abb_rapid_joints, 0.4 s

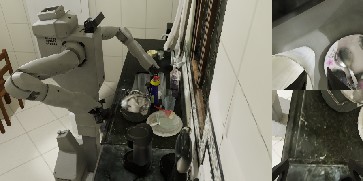R joints -34 -110 75 138 -12 4 26, 266 -304 197, 20 54 -82, 92 17 34, 89. L joints 55 64 -90 -92 2 -1 55, 478 316 -7, -7 -31 -95, -93 38 -5, 29. Camera 646 -1518 1281, -14 81 -56, 99 16 0
T_ROB_R: MoveAbsJ [-34.0,-109.6,75.2,138.4,-11.5,4.1,26.2], vmax, fine, tool0;
T_ROB_R: g_MoveTo 88.8;
T_ROB_L: MoveAbsJ [55.0,64.1,-90.1,-92.0,1.6,-1.3,54.9], vmax, fine, tool0;
T_ROB_L: g_MoveTo 29.0;

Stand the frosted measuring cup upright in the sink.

T_ROB_R: g_MoveTo 90.0;
T_ROB_L: MoveAbsJ [58.5,71.6,-87.8,-100.6,3.7,0.5,59.2], vmax, fine, tool0;
T_ROB_L: g_MoveTo 30.2;
